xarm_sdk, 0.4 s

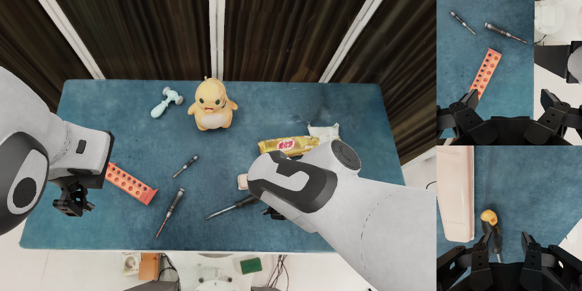R 350 -133 60, -11 32 -94, -94 -35 -1, 40. L 320 253 292, -5 0 -100, -100 0 5, 85. Camera 194 -9 831, 39 2 -92, 6 -100 0
right.set_servo_cartesian([349.6, -133.2, 60.2, -179.6, 20.0, -69.6])
right.set_gripper_position(402)
left.set_servo_cartesian([319.8, 253.0, 292.4, 176.9, -0.1, -89.9])
left.set_gripper_position(850)

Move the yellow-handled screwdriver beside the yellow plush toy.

right.set_servo_cartesian([359.3, -81.9, 47.4, -180.1, 20.1, -65.1])
right.set_gripper_position(403)
